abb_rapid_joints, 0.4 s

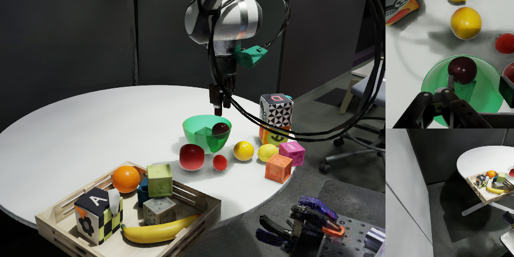R joints -21 32 -16 -108 12 138 -45, 511 -375 150, -2 -1 -100, -3 100 -1, 61. Camera 102 525 570, 44 -78 -44, -87 -49 0
MoveAbsJ [-20.5,32.1,-16.4,-107.6,12.2,138.1,-45.4], vmax, fine, tool0;
g_MoveTo 61.1;

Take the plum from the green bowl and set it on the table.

MoveAbsJ [-22.8,36.0,-14.9,-102.6,14.2,137.6,-47.6], vmax, fine, tool0;
g_MoveTo 61.5;
